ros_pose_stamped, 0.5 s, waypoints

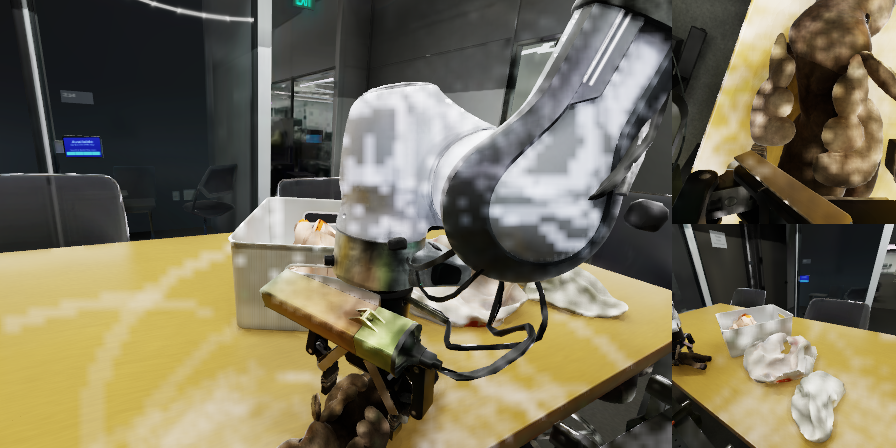R 303 372 26, 3 2 -100, 89 46 3, 87. Camera 20 549 334, 87 -41 -26, -41 -91 6
pose: {position: {x: 0.3030, y: 0.3718, z: 0.0264}, orientation: {x: 0.521, y: 0.853, z: 0.015, w: 0.006}}
gripper: {position: 0.0868}

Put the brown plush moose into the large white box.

pose: {position: {x: 0.3035, y: 0.3716, z: 0.0265}, orientation: {x: 0.519, y: 0.855, z: 0.014, w: 0.009}}
gripper: {position: 0.0421}
